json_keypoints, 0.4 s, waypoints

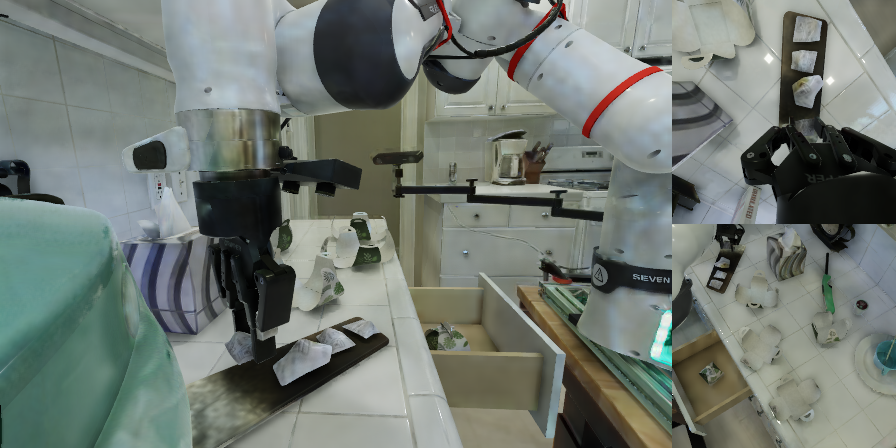R 546 263 268, -2 0 -100, -71 70 1, 40. Camera 428 550 450, 11 -97 -21, -99 -11 -2
{"arm": {"points": [548.5, 263.4, 388.0, 567.7, 242.5, 267.6, 525.1, 284.4, 268.4]}}

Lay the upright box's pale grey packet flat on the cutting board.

{"arm": {"points": [546.6, 263.1, 375.2, 560.3, 248.9, 255.2, 532.0, 276.8, 255.2]}}
